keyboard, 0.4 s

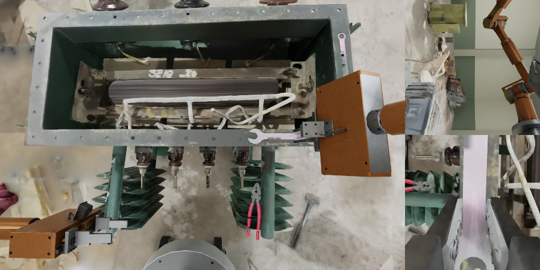R 183 470 31, -35 94 -6, 0 7 100, 13. L -204 454 -163, 100 0 0, 0 -100 0, 68. Camera 1404, -5 100 7, 100 5 0

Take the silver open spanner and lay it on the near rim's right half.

R> d2 f16 s1 x13 L> x1
